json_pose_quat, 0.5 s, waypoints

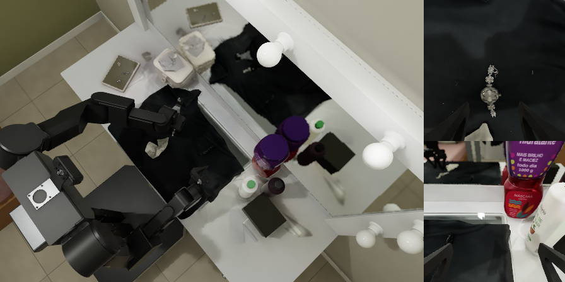R 440 -236 169, 93 -2 -36, -1 -100 2, 99. L 486 93 52, 12 4 -99, 42 -91 1, 57. Camera 301 -384 1367, 19 22 -96, 75 -66 0
{"right": {"position": [0.440, -0.236, 0.169], "rotation": [0.010, 0.826, 0.001, 0.564], "gripper": 0.099}, "left": {"position": [0.486, 0.093, 0.052], "rotation": [0.006, -0.975, -0.215, -0.062], "gripper": 0.057}}

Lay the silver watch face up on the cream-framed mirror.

{"left": {"position": [0.479, 0.096, 0.009], "rotation": [0.011, -0.975, -0.214, -0.050]}}
